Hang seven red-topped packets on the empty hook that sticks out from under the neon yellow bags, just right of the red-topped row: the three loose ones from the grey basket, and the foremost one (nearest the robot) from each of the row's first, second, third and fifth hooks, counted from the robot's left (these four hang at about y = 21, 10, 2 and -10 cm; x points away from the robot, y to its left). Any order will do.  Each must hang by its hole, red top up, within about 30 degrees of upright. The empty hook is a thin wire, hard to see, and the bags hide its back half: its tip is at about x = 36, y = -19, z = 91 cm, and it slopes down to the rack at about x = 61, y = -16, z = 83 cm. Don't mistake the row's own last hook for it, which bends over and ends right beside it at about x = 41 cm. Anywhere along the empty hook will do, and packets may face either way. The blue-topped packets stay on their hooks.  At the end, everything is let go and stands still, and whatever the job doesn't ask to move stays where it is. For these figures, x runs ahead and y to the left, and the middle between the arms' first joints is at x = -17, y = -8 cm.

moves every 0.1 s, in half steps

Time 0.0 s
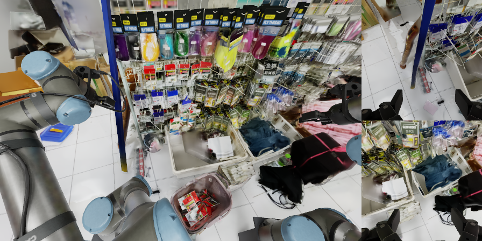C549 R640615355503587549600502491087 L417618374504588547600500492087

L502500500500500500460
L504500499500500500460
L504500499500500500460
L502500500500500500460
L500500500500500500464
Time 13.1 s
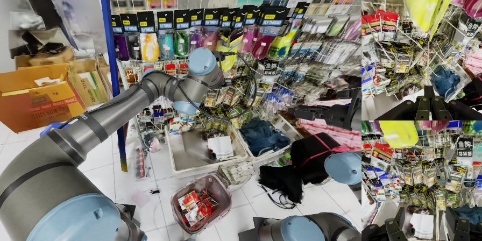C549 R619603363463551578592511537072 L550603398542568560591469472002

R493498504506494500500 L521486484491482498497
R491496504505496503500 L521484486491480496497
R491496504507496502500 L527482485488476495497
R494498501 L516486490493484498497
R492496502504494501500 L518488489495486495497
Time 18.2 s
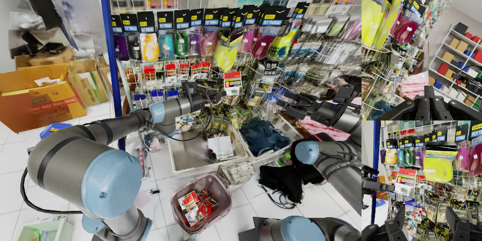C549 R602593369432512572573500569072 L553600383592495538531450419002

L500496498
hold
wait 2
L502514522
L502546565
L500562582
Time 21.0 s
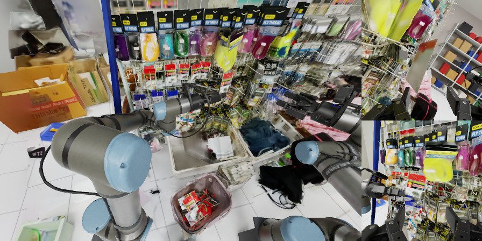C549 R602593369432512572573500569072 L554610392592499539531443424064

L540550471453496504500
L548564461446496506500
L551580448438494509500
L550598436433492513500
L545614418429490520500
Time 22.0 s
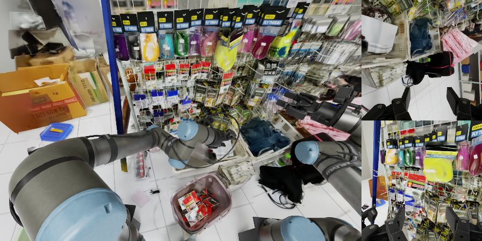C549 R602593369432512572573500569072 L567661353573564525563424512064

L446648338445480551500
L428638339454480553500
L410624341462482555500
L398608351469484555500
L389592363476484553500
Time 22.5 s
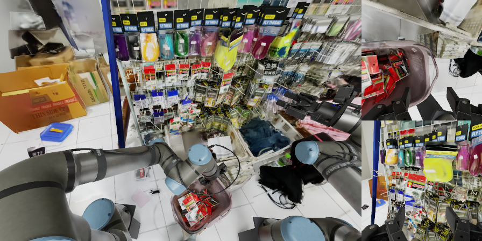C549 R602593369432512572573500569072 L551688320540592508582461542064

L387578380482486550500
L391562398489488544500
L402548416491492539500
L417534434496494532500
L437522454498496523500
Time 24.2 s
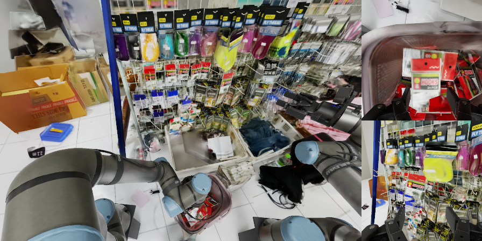C549 R602593369432512572573500569072 L522725297497600497585504553064

L492542502
L496512501
hold
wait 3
L500508500
L500520498
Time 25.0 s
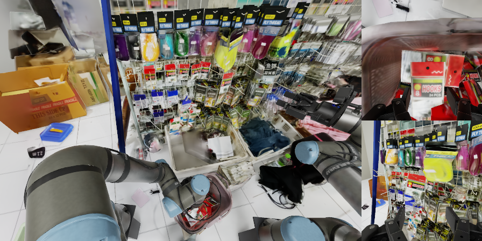C549 R602593369432512572573500569072 L521729297497600497585504553064

L500526498
L500518498
L500506498
hold
hold
hold
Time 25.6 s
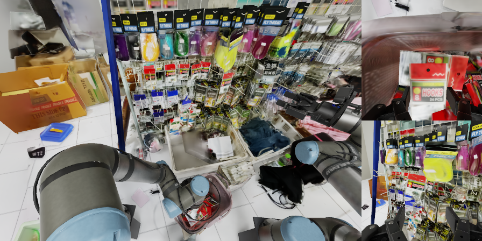C549 R602593369432512572573500569072 L521732297496600497585505553064

L500500498500500498485
L500500500500500498485
L500500500500500498487
L500500502500500500490
L500500502500500500490
L500498502500500500490
L500488502
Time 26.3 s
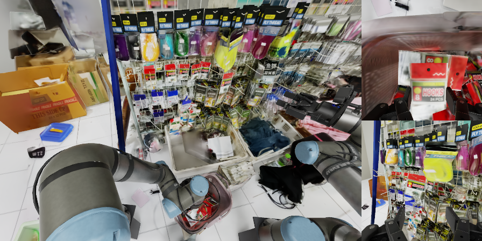C549 R602593369432512572573500569072 L521732297497600497585504553059

L502476501
L503448505
L506430507
L511404518504502501490
L513394526506504500490
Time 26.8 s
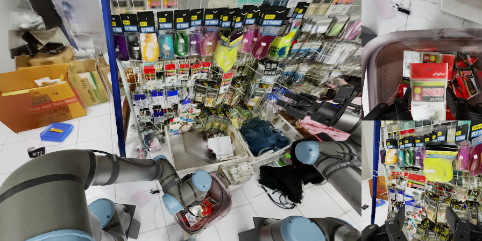C549 R602593369432512572573500569072 L522717299496600498585504553059

L518386537513508503490
L521390540517510504490
L525394549522510505490
L525396551522512505490
L527398557522512505490
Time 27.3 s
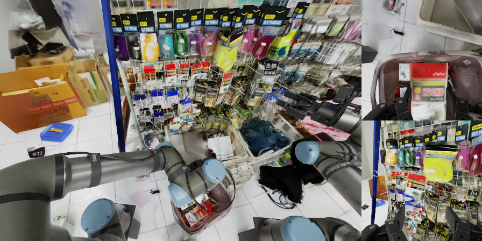C549 R602593369432512572573500569072 L526695308494599511588500547059

L529400559522512507490
L530402562522512505490
L533404564522512505490
L532408568520512505490
L534408570520510507490
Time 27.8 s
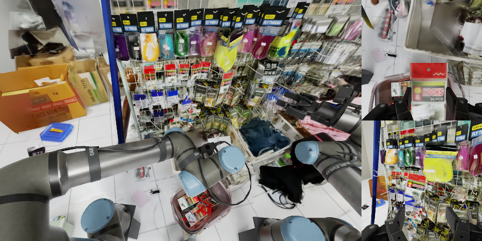C549 R602593369432512572573500569072 L534670324491595530593497537059

L532412570520512507490
L533412572522512507490
L533414572522512505490
L533414574522512505490
L534416576522512505490
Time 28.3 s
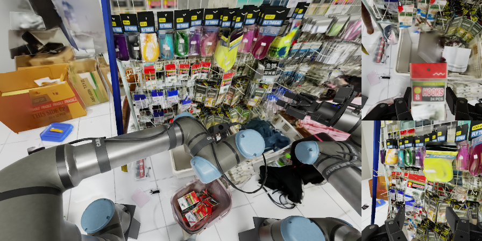C549 R602593369432512572573500569072 L542650341491588547596495528059

L532416578520512507490
L535416580520510507490
L533416580520510507490
L532418578522512505490
L530416579522512505490
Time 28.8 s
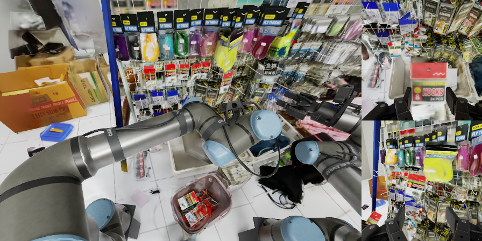C549 R602593369432512572573500569072 L549630359492578562598496518059

L531416581522512505490
L529416581522510507490
L527416582522512507490
L525414580522512507490
L523414581520512505490
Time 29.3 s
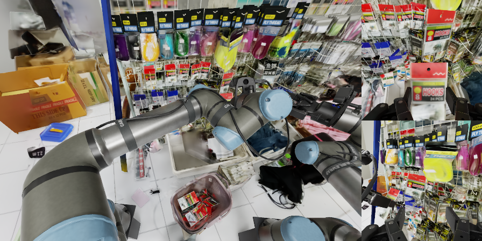C549 R602593369432512572573500569072 L555610377495565576600498508059

L520412578520510505490
L512426565516508504490
L507438552513506503490
L505462534507504502490
L504472524
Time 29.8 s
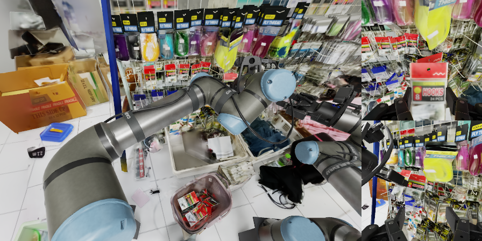C549 R602593369432512572573500569072 L557595390498557582600500503059

L502490510
L500496506
L500504502
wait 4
L503518518
L506548554
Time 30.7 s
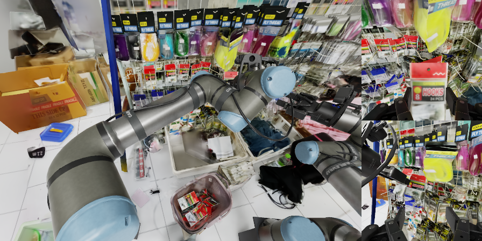C549 R602593369432512572573500569072 L558596393498557582600500502059

L505558567
L503540545
L501512512
hold
hold
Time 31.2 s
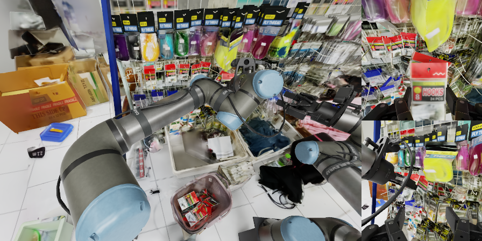C549 R602593369432512572573500569072 L558602400498557582600500503059

hold
hold
hold
hold
hold
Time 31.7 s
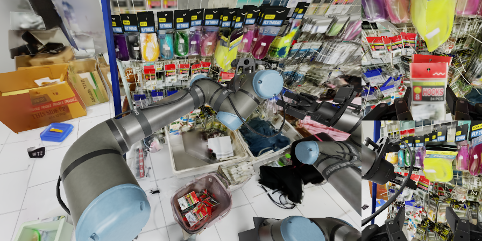C549 R602593369432512572573500569072 L558602400498557582600500503059

hold
L500500498500500500514
L499498496500500500505
L501498498500500500505
L500496498500500500495
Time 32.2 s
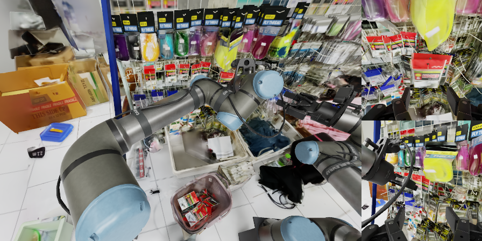C549 R602593369432512572573500569072 L558602399498557582600501503064

L500494500
L500494500
L500494500
hold
hold
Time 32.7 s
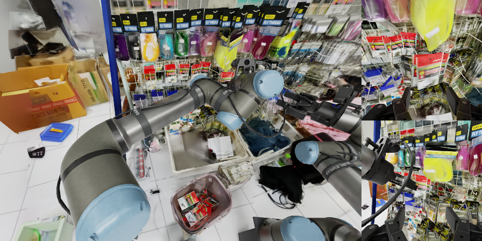C549 R602593369432512572573500569072 L558602399498557582600501503064

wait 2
L502510491498502500500
L510544466491512506500
L519594427481524513500
L520644385469536522500
L513682348459544527500
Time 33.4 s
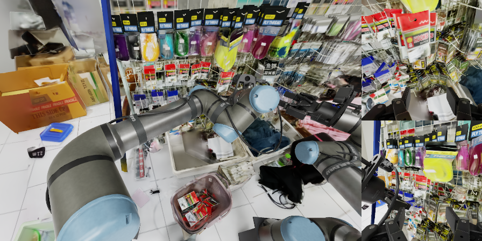C549 R602593369432512572573500569072 L561621385504568573599509486064

L497710311454552530500
L477726279450558531500
L478646351466538521500
L460644341466538521500
L436662312460542522500
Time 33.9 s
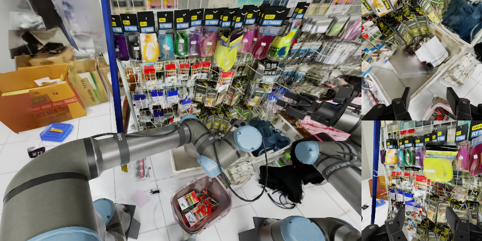C549 R602593369432512572573500569072 L556661345510589545584517448064

L439644332466538519500
L430624340465534517500
L410628327463536518500
L420610349467530515500
L421588369472526511500
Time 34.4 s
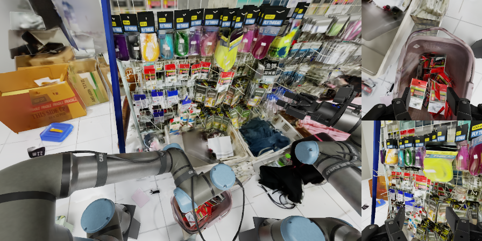C549 R602593369432512572573500569072 L539690307506599516564509423064

L419580376472524511500
L401592356470528514500
L438554412481516507500
L472524462493508504500
L494506491
